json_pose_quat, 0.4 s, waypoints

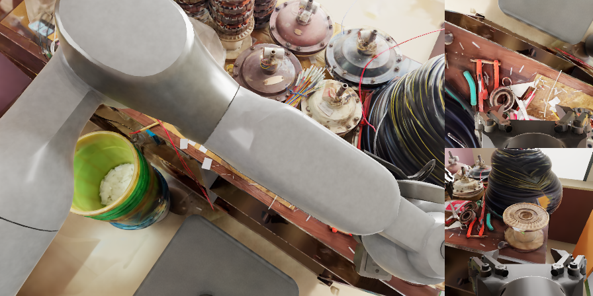R 303 -346 159, 80 19 -58, 26 -97 4, 89. L 444 -43 132, 20 15 -97, -42 90 5, 88. Camera 263 69 737, 25 20 -95, 56 -83 -2
{"right": {"position": [0.303, -0.346, 0.159], "rotation": [0.044, -0.879, -0.124, -0.459], "gripper": 0.089}, "left": {"position": [0.444, -0.043, 0.132], "rotation": [0.114, -0.212, 0.969, 0.052], "gripper": 0.088}}

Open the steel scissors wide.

{"done": true}
